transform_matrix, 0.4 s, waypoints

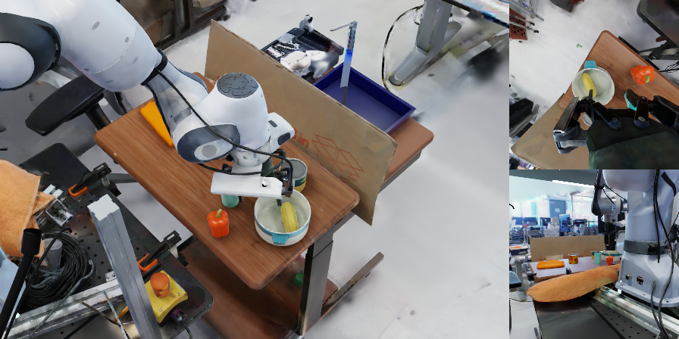R 533 -205 100, 9 -8 -99, -62 78 -12, 78. Camera 17 -771 1175, 41 46 -78, 75 -66 0
matrix: -0.780 -0.619 0.092 0.533 -0.626 0.776 -0.082 -0.205 -0.020 -0.122 -0.992 0.100; gripper: 0.078

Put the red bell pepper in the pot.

matrix: -0.884 -0.467 0.026 0.481 -0.467 0.883 -0.032 -0.174 -0.008 -0.040 -0.999 0.107
